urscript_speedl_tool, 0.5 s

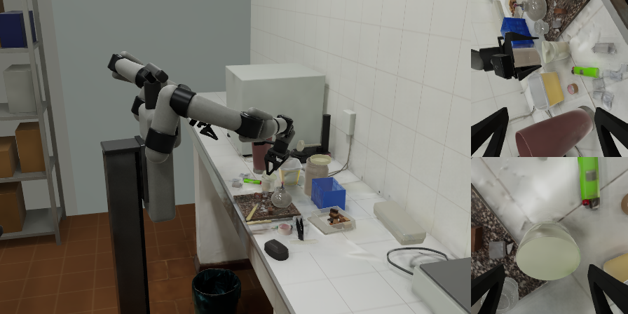R 149 720 1819, -28 96 4, 41 8 91, 74. L -63 591 1937, 67 59 -45, -54 80 26, 78. Camera 814, 0 34 94, 100 0 0

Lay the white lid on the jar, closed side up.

speedl(in_tool([0.009, 0.002, 0.020, 0.00, 0.00, 0.00]), a=5) # right
rq_move(42) # right
speedl(in_tool([0.000, 0.000, 0.000, 0.00, 0.00, 0.00]), a=5) # left
rq_move(31) # left
